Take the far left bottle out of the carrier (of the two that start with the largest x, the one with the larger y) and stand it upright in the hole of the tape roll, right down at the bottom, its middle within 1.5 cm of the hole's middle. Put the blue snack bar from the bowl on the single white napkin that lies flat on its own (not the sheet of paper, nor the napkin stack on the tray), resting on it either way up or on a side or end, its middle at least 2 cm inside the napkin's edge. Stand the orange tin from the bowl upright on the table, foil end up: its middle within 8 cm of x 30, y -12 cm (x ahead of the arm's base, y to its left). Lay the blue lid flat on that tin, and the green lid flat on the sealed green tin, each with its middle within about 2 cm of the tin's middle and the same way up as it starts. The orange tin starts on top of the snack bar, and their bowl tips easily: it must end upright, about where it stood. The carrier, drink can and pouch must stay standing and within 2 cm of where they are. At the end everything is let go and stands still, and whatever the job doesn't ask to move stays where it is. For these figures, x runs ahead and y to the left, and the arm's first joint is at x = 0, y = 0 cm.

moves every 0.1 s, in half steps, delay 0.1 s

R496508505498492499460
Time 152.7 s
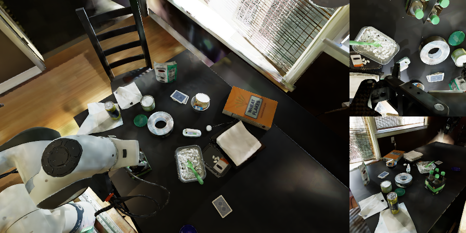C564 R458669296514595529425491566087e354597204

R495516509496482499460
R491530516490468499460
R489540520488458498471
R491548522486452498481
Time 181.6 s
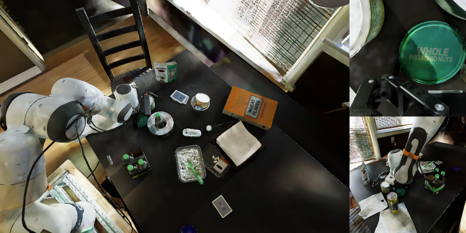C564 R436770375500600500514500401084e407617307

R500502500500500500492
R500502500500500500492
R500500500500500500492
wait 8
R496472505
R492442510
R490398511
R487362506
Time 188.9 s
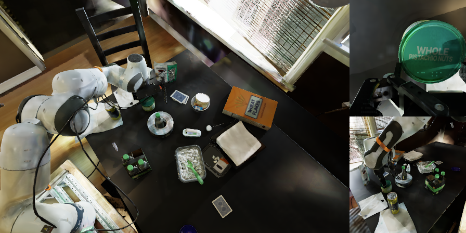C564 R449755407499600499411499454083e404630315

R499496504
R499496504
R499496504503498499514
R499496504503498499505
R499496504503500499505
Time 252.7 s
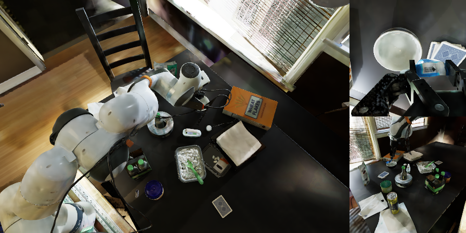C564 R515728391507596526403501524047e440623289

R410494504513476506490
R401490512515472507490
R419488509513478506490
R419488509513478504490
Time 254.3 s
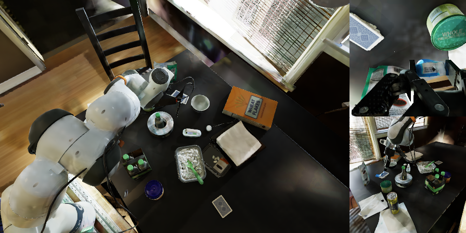C564 R467730403485590540403494478047e437614284

R431494517516478503490
R421496522518476504490
R438496522516482503490
R437500526518482504490
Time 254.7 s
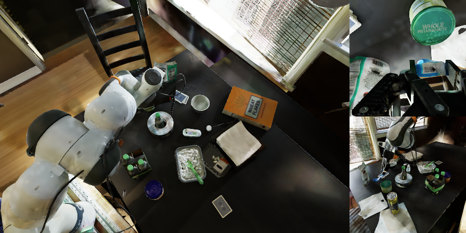C564 R453730405479588542406495465047e437613283

R434502529518480504490
R424504532519478506490
R443502527517482506490
R442504529517482506490
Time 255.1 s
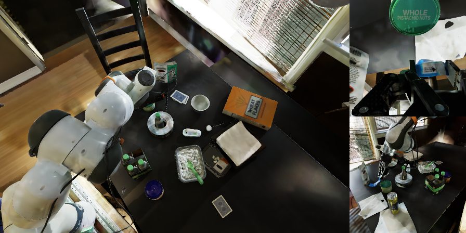C564 R441732408474586544411496455047e437615284

R439504532519480506490
R429506536522476505490
R446504531518482504490
R450518530518482504490
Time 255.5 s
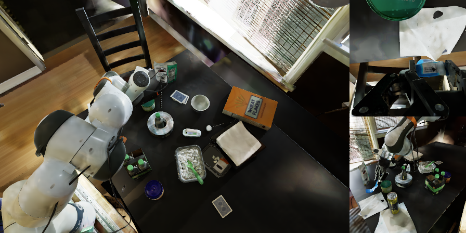C564 R430734411467583545416497445047e439618286

R455532529518482504490
R459536529516484503490
R472556529514490502490
R489564528512496502490
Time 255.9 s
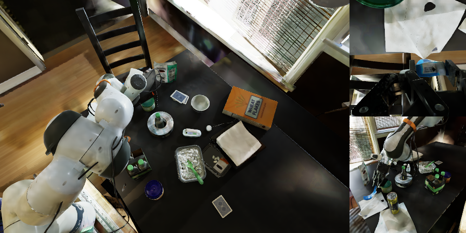C564 R423739412463581545421498439047e441623288

R501564528510498501490
R512550527508500501490
R518544527508500501490
R520536528507502498490
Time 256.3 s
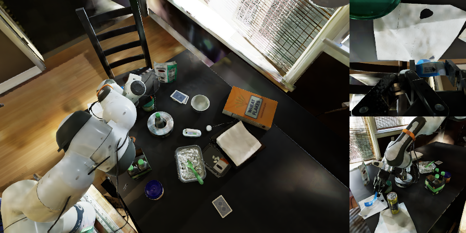C564 R419749412461580545422497437047e443630291

R521532526507502498490e505536516
R519524525507502498490
R518520523507500498490
R518518523507502498490
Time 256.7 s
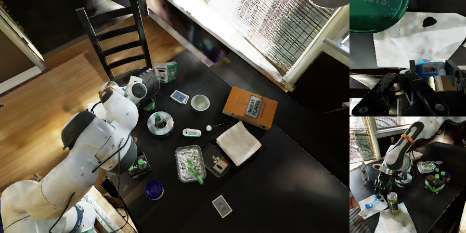C564 R419753413461580545422497437047e443633293

R518516521507502498490
R518516521507502498490
R518518521506502500490
R518516521506502500490
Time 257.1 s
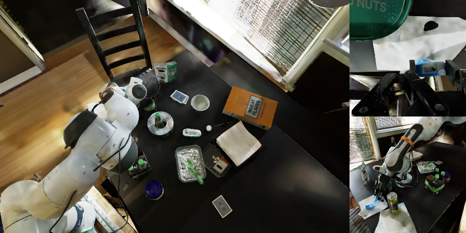C564 R419755413461580545422498437047e443635293

R518512521506502500490
R518508521507502498490
R519504519507502498490
R519500519507502498490
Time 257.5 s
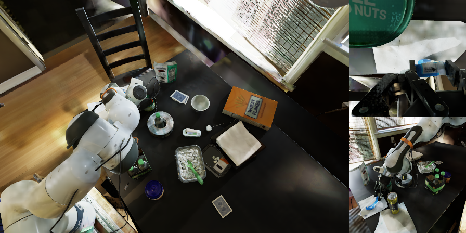C564 R419757413461580546422498437047e443636294

R519500519507502498490
R519500519506502500490
R514502515
R510502509
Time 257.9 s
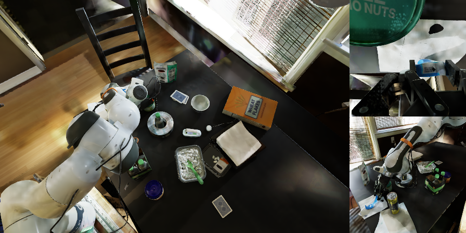C564 R421757414462580547422499438047e444637294

R504500506
hold
hold
R496498499
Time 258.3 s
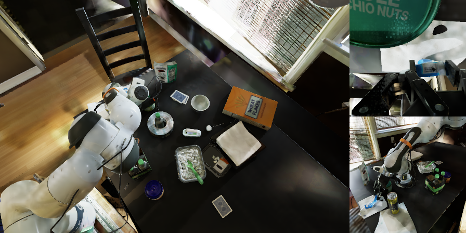C564 R422757416462579548422500438047e444638294

R496498499
R496498499
hold
hold
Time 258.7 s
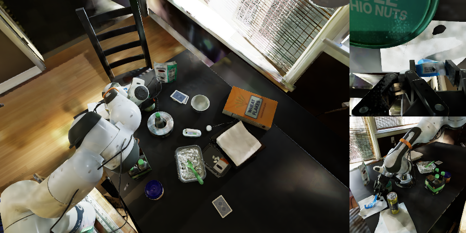C564 R422758416462579548421500438047e444638294

hold
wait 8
R499500497498498499528
R499500497498498499528
R499500497498498499528
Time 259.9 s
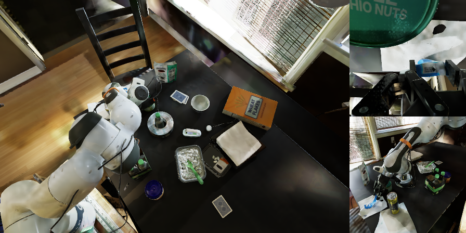C564 R422757416462579548421500438051e444638294

R499500497498500499520
R499500497498500499510
hold
hold
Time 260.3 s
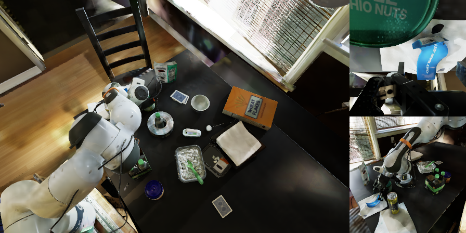C564 R422757416462579548421500438076e444638294

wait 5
R511478487
R520458479
R525434470497500497500
R524416466
R518386466488500492500
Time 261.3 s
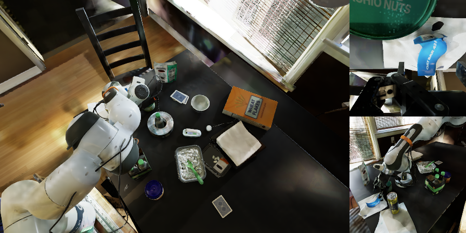C564 R424753415462579548422501438076e443634292

R511366468481500487500
R504366474478502484500
R504374476478502482500
R504418480484502486500
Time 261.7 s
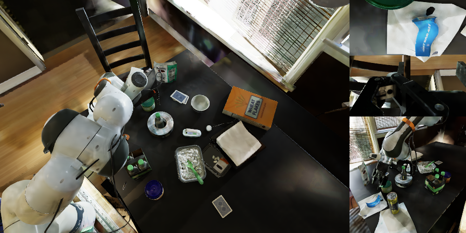C564 R426735412465584542422499437076e438620288

R506458483490502491500
R506490487495504496500
R505508491
R503512497
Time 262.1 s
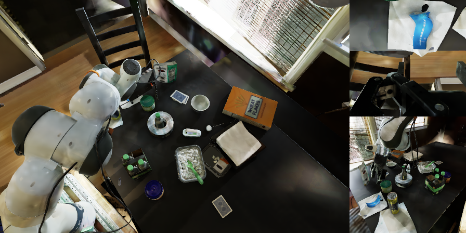C564 R426726410470588537422500437076e431610287

R502506501
R500502506
R497500508
R499500508
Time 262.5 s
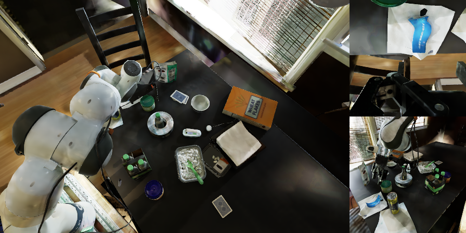C564 R426727409470588536422499438076e431610286

R499500508
R502500507
R502500507
R503500505
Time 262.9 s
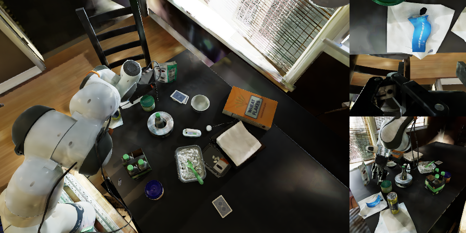C564 R426727409470588537421499438076e431610287

R501500504
hold
hold
hold
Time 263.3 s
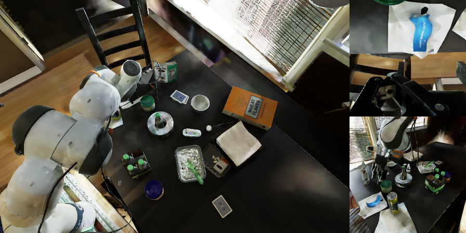C564 R426727410470588537421500438076e431610287

hold
hold
hold
hold
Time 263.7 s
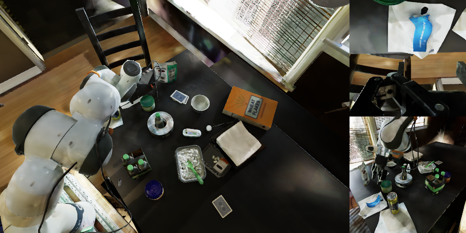C564 R426727410470588537421500438076e431611287

hold
hold
hold
hold
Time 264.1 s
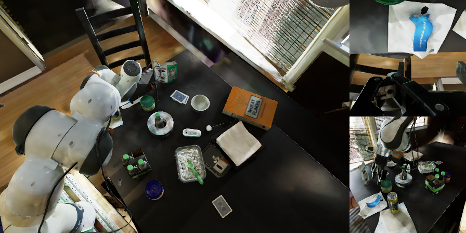C564 R426727410470588537421500438076e431611287

hold
hold
hold
hold
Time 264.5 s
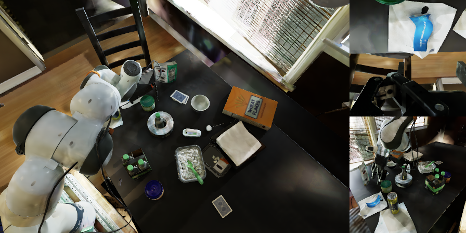C564 R426727410470588537421500438076e431611287

done
